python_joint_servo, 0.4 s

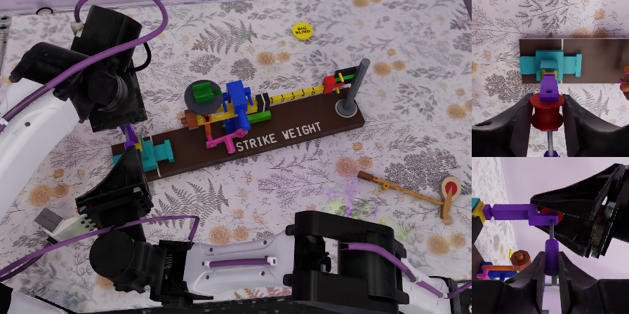R joints 80 128 84 42 65 -88, 253 171 192, 97 26 -1, 1 0 100, 14. L joints -26 92 86 -61 -17 -33, 332 186 183, 48 9 -87, 19 -98 0, 29. Camera -47 19 813, 42 -2 -91, -7 -100 -1
right.servo_j([1.399, 2.230, 1.458, 0.733, 1.139, -1.540])
right.gripper.move(0.014)
left.servo_j([-0.451, 1.604, 1.509, -1.058, -0.301, -0.569])
left.gripper.move(0.029)

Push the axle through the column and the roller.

right.servo_j([1.404, 2.231, 1.462, 0.727, 1.141, -1.538])
right.gripper.move(0.000)
left.servo_j([-0.451, 1.604, 1.509, -1.059, -0.300, -0.569])
left.gripper.move(0.000)
